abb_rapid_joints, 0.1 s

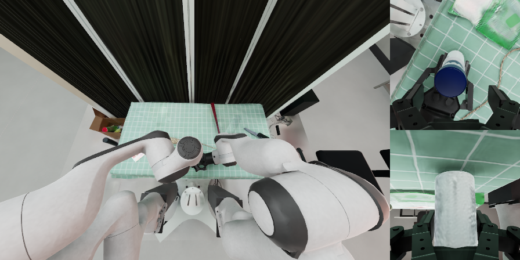R joints 3 18 8 -153 83 117 -35, 277 9 57, -21 88 -42, -97 -24 0, 43. L joints -72 -31 32 -156 20 128 136, 280 12 212, 0 0 -100, 83 55 -1, 75. Camera 216 -4 860, 35 1 -94, 6 -100 1
T_ROB_R: MoveAbsJ [3.3,18.3,8.3,-153.3,83.3,117.0,-35.5], vmax, fine, tool0;
T_ROB_R: g_MoveTo 42.8;
T_ROB_L: MoveAbsJ [-71.7,-30.5,32.4,-156.4,19.7,128.3,136.1], vmax, fine, tool0;
T_ROB_L: g_MoveTo 74.9;

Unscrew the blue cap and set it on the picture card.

T_ROB_R: MoveAbsJ [3.3,18.2,8.3,-153.3,83.3,117.0,-35.5], vmax, fine, tool0;
T_ROB_R: g_MoveTo 2.7;
T_ROB_L: MoveAbsJ [-72.7,-24.9,33.6,-158.7,19.0,135.9,136.1], vmax, fine, tool0;
T_ROB_L: g_MoveTo 74.8;
